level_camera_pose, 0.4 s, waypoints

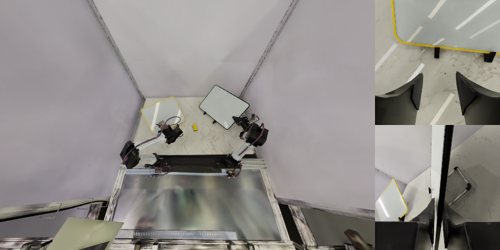R 418 819 551, -33 -5 94, 60 76 25, 9. L -207 831 403, -49 55 68, 79 -6 61, 55. Camera 949, -2 86 50, 100 2 0
R604705388467495594560576525009 L448708351451555568579494561055

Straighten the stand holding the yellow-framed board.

R605706388469496595562575523003
